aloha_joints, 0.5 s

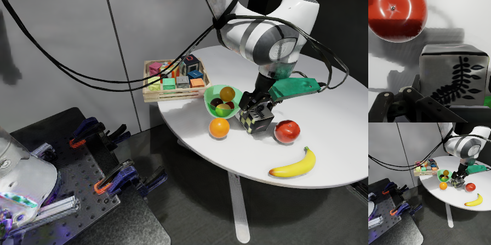R joints -22 48 5 -92 -5 139 -79, 654 -208 61, 0 1 -100, -91 42 1, 88. Camera 155 -388 493, 47 53 -71, 75 -66 0
[-0.381, 0.840, 0.082, -1.598, -0.091, 2.433, -1.381, 1.00]

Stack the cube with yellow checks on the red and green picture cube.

[-0.376, 0.856, 0.077, -1.578, -0.099, 2.440, -1.375, 1.00]
